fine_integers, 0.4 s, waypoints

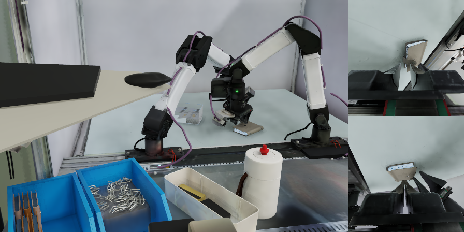R 169 -75 47, 26 -17 -95, 86 48 15, 0. L 228 -73 33, -33 -41 -85, -71 -48 51, 25. Camera -1033 393 534, 93 -14 -35, -15 -99 0
16889,-7546,4709,14535,24244,-225,0,22828,-7333,3298,23182,-11639,-1473,2454

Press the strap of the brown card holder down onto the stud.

17807,-8007,5847,14397,24229,342,0,22327,-7306,2104,23237,-11745,-1624,2399
